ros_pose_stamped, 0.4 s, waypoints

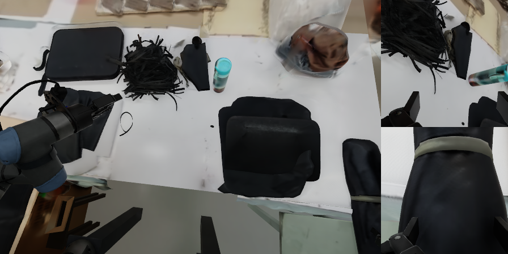R 292 -989 57, 54 5 -84, 10 -99 0, 87. L 660 123 316, 66 -38 -64, 23 -72 66, 88. Camera 467 -195 870, 22 7 -97, 11 -99 -4
right_pose: {position: {x: 0.2917, y: -0.9888, z: 0.0566}, orientation: {x: -0.958, y: -0.050, z: -0.281, w: 0.013}}
right_gripper: {position: 0.0871}
left_pose: {position: {x: 0.6603, y: 0.1230, z: 0.3160}, orientation: {x: 0.876, y: 0.233, z: 0.300, w: 0.297}}
left_gripper: {position: 0.0876}

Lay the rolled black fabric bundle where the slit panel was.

right_pose: {position: {x: 0.2841, y: -0.9887, z: 0.0545}, orientation: {x: -0.959, y: -0.050, z: -0.279, w: 0.014}}
right_gripper: {position: 0.0875}
left_pose: {position: {x: 0.6602, y: 0.1228, z: 0.3161}, orientation: {x: 0.876, y: 0.233, z: 0.300, w: 0.296}}
